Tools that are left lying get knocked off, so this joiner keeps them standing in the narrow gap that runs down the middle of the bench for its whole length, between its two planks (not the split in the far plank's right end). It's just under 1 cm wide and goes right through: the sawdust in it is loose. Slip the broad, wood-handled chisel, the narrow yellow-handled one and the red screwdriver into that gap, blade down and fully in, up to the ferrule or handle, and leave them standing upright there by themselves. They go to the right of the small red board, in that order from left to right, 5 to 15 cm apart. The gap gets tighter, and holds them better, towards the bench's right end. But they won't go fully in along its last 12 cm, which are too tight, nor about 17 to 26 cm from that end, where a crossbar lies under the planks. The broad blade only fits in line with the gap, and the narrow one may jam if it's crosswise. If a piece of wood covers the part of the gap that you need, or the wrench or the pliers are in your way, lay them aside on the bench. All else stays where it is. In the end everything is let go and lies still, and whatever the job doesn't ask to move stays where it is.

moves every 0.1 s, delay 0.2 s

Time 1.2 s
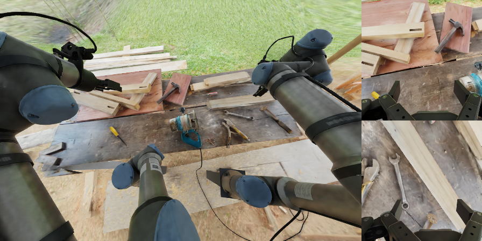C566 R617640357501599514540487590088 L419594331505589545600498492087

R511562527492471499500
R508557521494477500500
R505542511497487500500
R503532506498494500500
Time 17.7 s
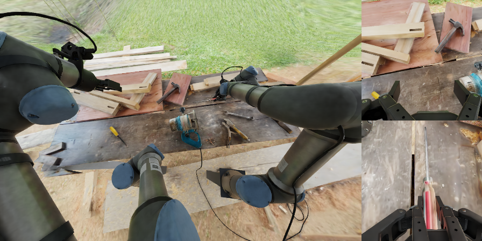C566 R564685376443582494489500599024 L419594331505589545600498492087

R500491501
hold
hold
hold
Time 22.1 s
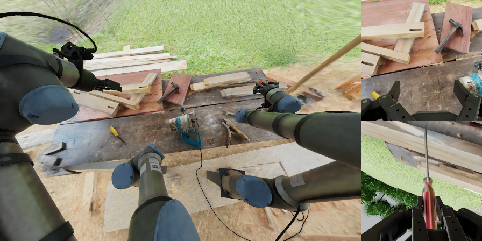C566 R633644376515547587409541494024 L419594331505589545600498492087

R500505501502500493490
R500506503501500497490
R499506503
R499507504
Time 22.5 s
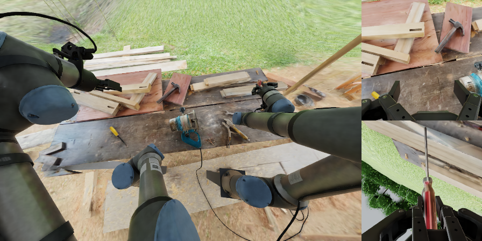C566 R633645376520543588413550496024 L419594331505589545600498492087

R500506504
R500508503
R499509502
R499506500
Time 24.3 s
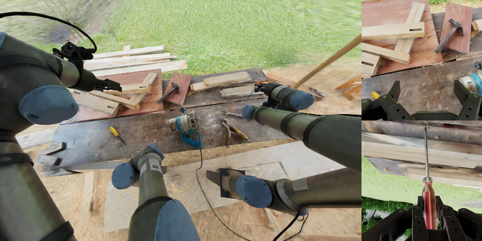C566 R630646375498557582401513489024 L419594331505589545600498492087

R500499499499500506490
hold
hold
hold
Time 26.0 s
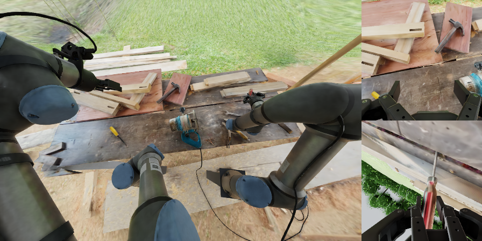C566 R633673377520542589413550496027 L419594331505589545600498492087

R500512500
R501510500
R500504500
R500503500
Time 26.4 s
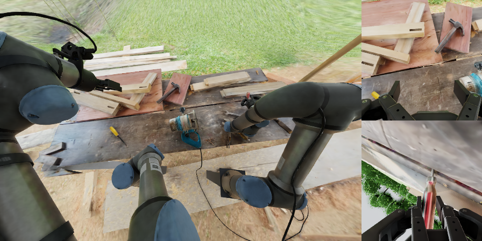C566 R633680377520541589413550496026 L419594331505589545600498492087

R500502500
R500502500
hold
R499501499499500506490
R498501499498500511490
R497500499497500516490
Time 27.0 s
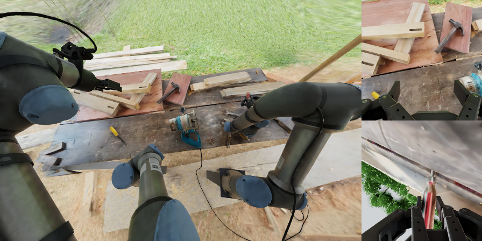C566 R633681377520541589413550497026 L419594331505589545600498492087

R497499499498500515490
R497498499498500516490
R497498500499500515490
R497497500498500516490
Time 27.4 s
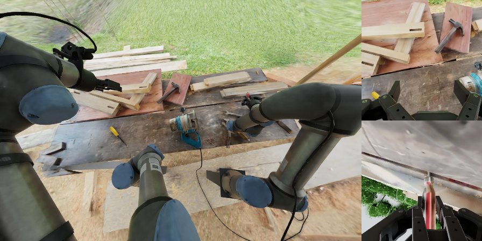C566 R632681377512546588405532496024 L419594331505589545600498492087

R498498500498500516490
R498498499498500516490
R498498500499500515490
R498499500499500510490
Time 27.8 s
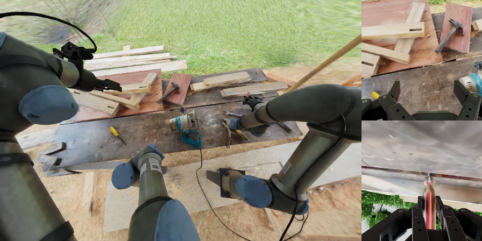C566 R631681377502550587401512495024 L419594331505589545600498492087

R499500500500500505490
R499503499
R500504499
R500503500
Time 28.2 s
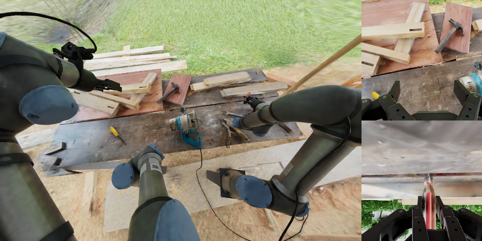C566 R630681377496551586400500495024 L419594331505589545600498492087

hold
hold
hold
hold
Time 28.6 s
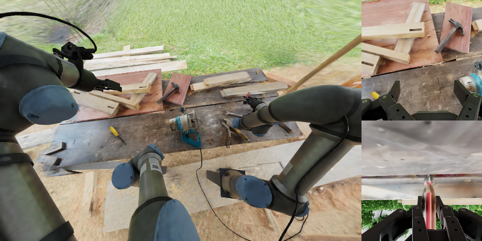C566 R630682377496550586400500495024 L419594331505589545600498492087

R500502499
R500502498
R500503497
R500504497
R500504498
R500503498
R500503498
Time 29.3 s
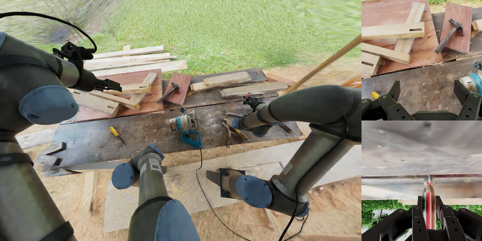C566 R630682376496550587400500495024 L419594331505589545600498492087

R500503499
R500503499
R500503499
R500503499
R500503499
R500503499
R500503499
R500503499
R500503499
R500503499
R500503499499500501520
R500503499499500501520
R500503499499500500520
R500501499500500500513
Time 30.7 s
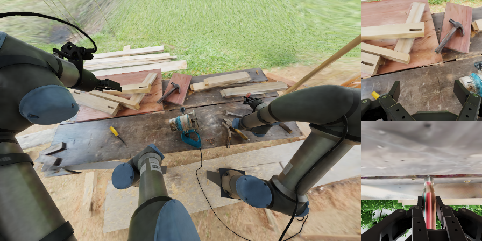C566 R630682376496550587400500495024 L419594331505589545600498492087

hold
hold
hold
hold
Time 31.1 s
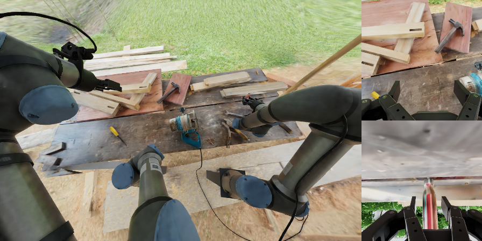C566 R630683376496550586400500495044 L419594331505589545600498492087

R501494490 L490509497498507501493
R502488479 L479517494495514503493
R503480469499500499500 L462533490491528504486
R504477467498500498500 L452542487489537504493
R511471469485500489500 L445549485488546503486
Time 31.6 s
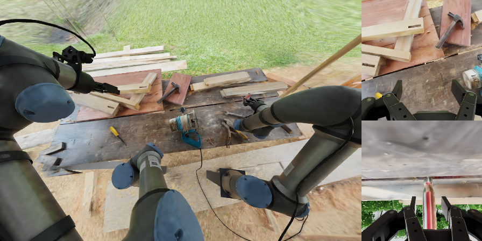C566 R631681371496551586400500495044 L414598330508591541598500480081

R518467471473500480500 L446549485488550501493
R525469475464498475500 L449549485490553498486
R517483483476498484500 L468531491495533497493
R521489485474497484500 L470530491496533496493
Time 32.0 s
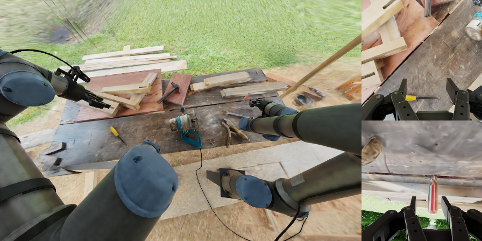C566 R634672361503565576401510495044 L397614326521596521576498436066

R525494482467496483500 L466535490496538493492
R534489478456493479500 L453550486495553488493
R534496478454492483508 L454552486497551484493
R535498479454491485508 L454555487498551481500
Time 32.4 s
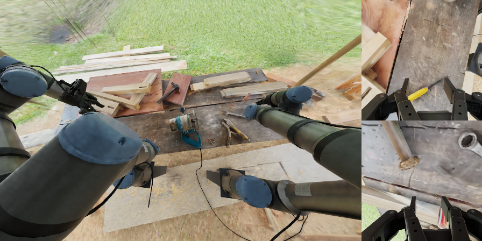C566 R644667352521590539407530480044 L381630321533594497526487404056

R536503480453492489511 L457559487500547479500
R537505480452492491500 L458562488501544477500
R534508482457494495507 L467561490501534479500
R533510483462495498500 L473558492501527482500
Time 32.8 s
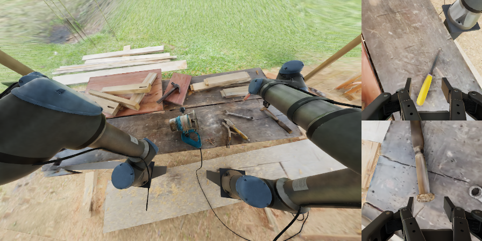C566 R658667344535592485416525452053 L365650317545584469461488409052

R524512488474498500507 L486544496501515490500
R517513492482498500500 L492533498501508495500
R507509497492499500500 L498515500
R503504499497500500500 L499507499
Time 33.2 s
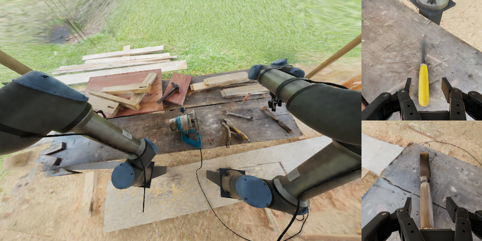C566 R668670339539578451419504442059 L356668314549575456434499425052

hold
hold
hold
hold
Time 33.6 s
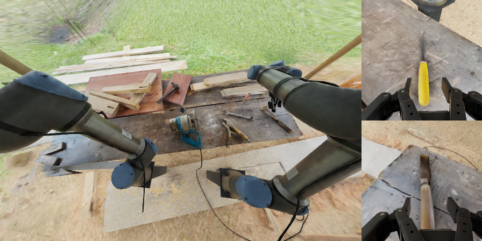C566 R669672338539574446419500441062 L356672314549575455432500426052

R505512493 L505508496
R510524486 L510516492
R513539482 L515531488499500499500
R512546484 L516538487
R508538490 L513538490
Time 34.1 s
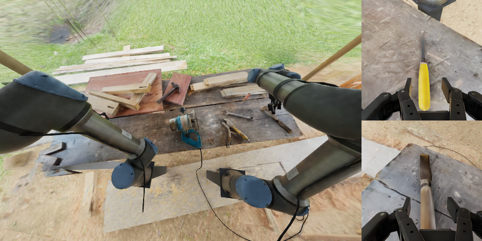C566 R672678335539574446419500441062 L358676312549575455432500426052

R504525495 L508531493
R501510500500500500460 L503521497
R500505500500500500460 L502516498
R500501500500500500460 L501507500500500499460
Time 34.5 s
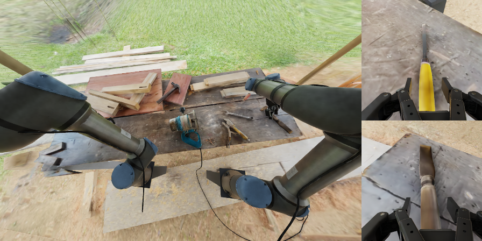C566 R674690332539574446419500441061 L362689309549574455432500426052

R500500500500500500460 L500503500500500499460
R500500500500500500470 L500500500500500499460
R500500500500500500471 L500500501500500500463
R500500500500500500471 L500500501500500500475
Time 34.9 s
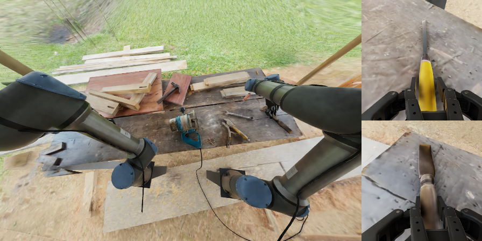C566 R674690332539574446419500441030 L362691309550574454432500426037

R500500500500500500471 L500500501500500500475
R500486500 L500500500500500500475
R500473500
R500464501 L500486500
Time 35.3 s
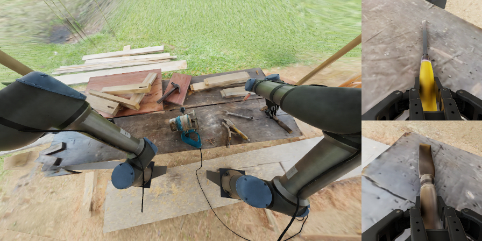C566 R674690331539574446419500441030 L362691309550574454432500426026

R500466501 L500473500
R500479501 L499465500
R500490501 L499467500
L499480500
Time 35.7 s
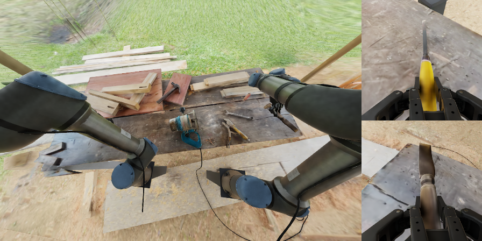C566 R674679331539574446419500441030 L362686309550573454432500426026

L499491500
hold
hold
hold
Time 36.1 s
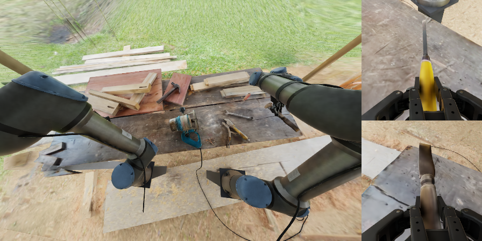C566 R674678331539574446419500441030 L362679309550574454432500426026

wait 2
R497488502503500501490
R493476503506500502490
R476463509513501504490
R461460514517502506490
R444462521523503508490
R439468523526503510490
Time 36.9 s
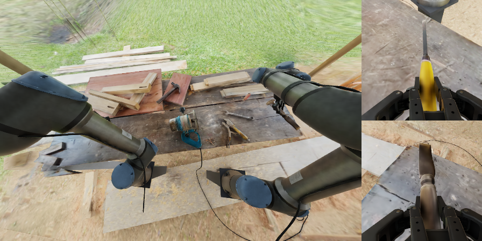C566 R669669334536581454418504443030 L362679309550574454432500426026

R433476524528503512490
R433479525529504513490
R431483525529504514490
R431484526530505514490
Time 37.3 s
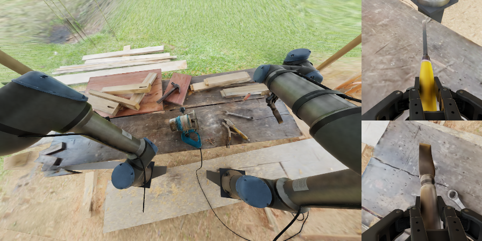C566 R646657343523596483415512449030 L362679309550574454432500426026

R430487526529504516490
R430488526529505517490
R429490526527504517490
R429491525526504517490
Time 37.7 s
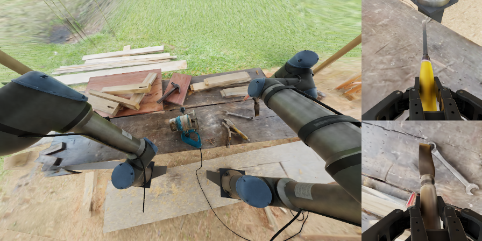C566 R621651353505598520410513459030 L362679309550574454432500426026

R431493525523503516490
R433493524521502515490
R441495521516502512490
R449498517513501510490
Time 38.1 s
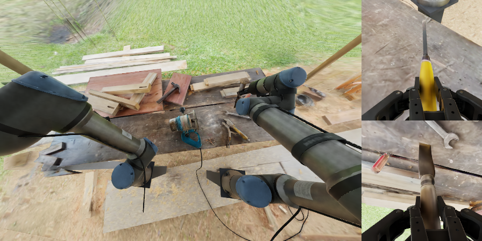C566 R595647363487585551406506467030 L362679309550574454432500426026

R463500513508501506490
R472501510505500504490
R484501506
R490501503
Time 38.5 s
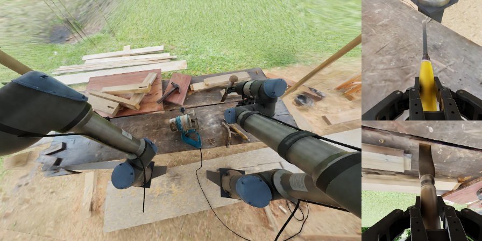C566 R578646369479574564405500469030 L362679309550574454432500426026

R496501501
R498501500
hold
hold
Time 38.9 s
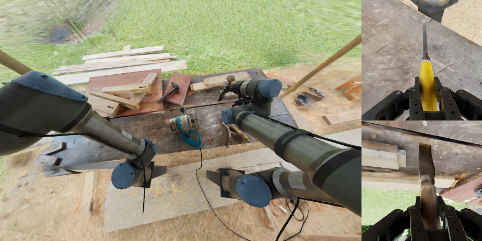C566 R574646371478573565405500469030 L362679309550574454432500426026

R501507499
R501512499
R502516498499501501490
R502515498
R502515498
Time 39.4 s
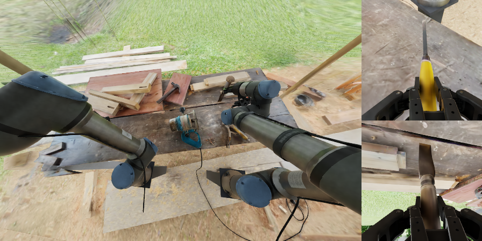C566 R574648370478573565405500469030 L362679309550574454432500426026

R502514499
R502512500
R501510501
R500509502
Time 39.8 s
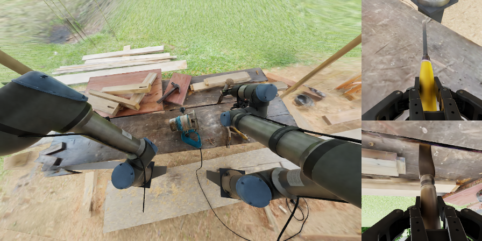C566 R575653370478573565405499470030 L362679309550574454432500426026

R500509502
R500510501
R500510500
R501508500
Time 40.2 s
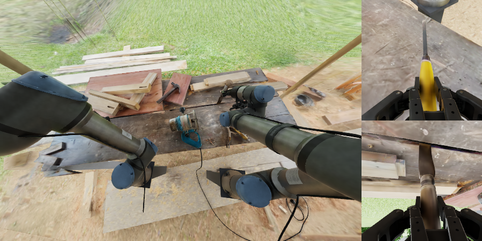C566 R575656371478573565405499470030 L362679309550574454432500426026

R501504500
hold
hold
hold
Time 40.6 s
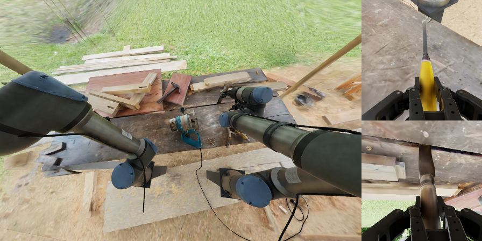C566 R575658371478573565405499470030 L362679309550574454432500426026

R500511499500500501490
R500522498501500501490
R500533497
R501536497502500500490
R501537497503500500490
R501537497504500500490
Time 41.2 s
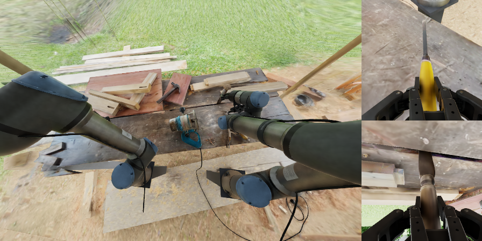C566 R575666370478572566405498470030 L362679309550574454432500426026

R500529498
R499523499502500500490
R499514499
R500511499
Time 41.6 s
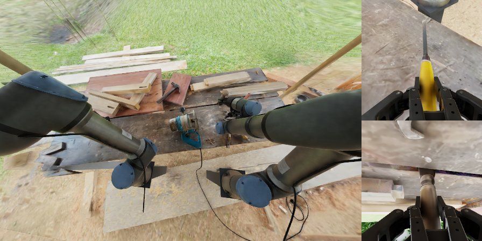C566 R575678369478569569405499470030 L362679309550574454432500426026

R500505499
R500503499
R500503499
R500503499
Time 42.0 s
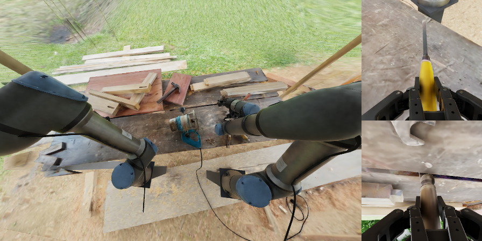C566 R575680369477568570405499470030 L362679309550574454432500426026

R500503499
R500503499
R500503499
R500503499
R500503499
R500503499
R500503499
R500503499
R500503499
R500503499499500500531
R500503499499500500531
R500503499499500500531
R500501500500500500523
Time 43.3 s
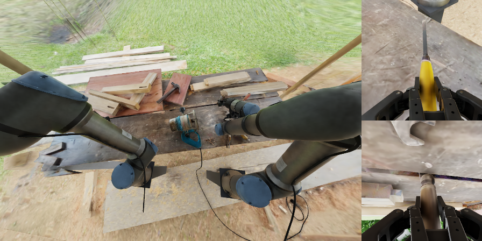C566 R575680369477568570405499470030 L362679309550574454432500426026

R500500500500500500511
hold
hold
hold
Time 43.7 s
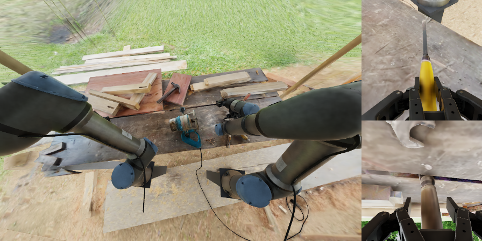C566 R575681369477569569405499470060 L362679309550574454432500426026

hold
R503495489 L501486501
R505490478 L502472501
R508485466 L509449502
R508483463 L516437503
R510474464 L528430505
R512466467 L536433507
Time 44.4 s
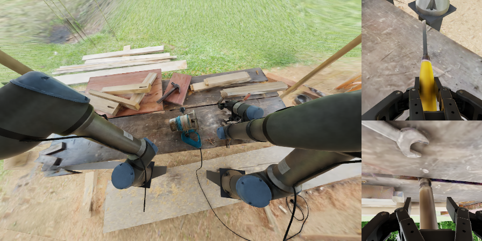C566 R577677361477569569405499470060 L364667309550573454432500426026

R522461461 L548440508
R530462453 L553445509
R538468446500502500500 L560452510
R541474444500504500500 L563456511
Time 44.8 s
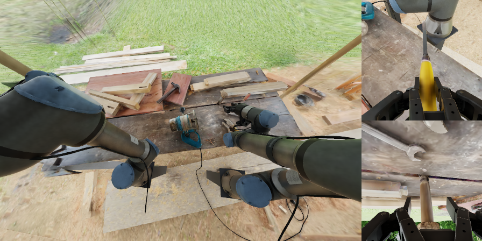C566 R583665346477569569405499470060 L379643311550573454432500426026

R544483443500508500500 L568463512502501500490
R545486443500510500500 L570467513504501500490
R546490443499512500500 L572472514508502500490
R547491443499513500500 L573476513511502500490
